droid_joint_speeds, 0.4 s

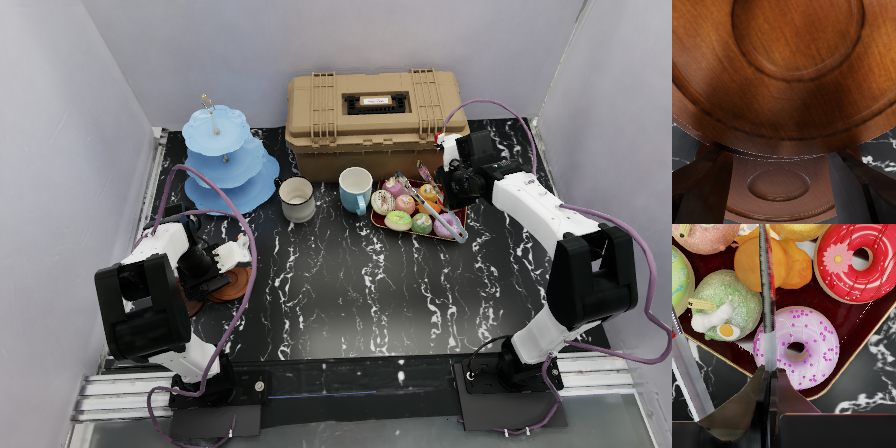R joints 13 93 68 -32 -3 -5, 377 -217 120, 53 18 -83, 33 -94 1, 2. L joints 14 90 49 -50 6 82, 228 375 29, 2 -10 -100, -93 -36 1, 52. Camera -163 50 934, 52 0 -86, -4 -100 -2

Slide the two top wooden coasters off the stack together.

[0.00, 0.00, 0.00, 0.00, 0.00, 0.00, 1.00, -0.09, 0.02, 0.02, 0.00, 0.02, -0.08, 0.44]
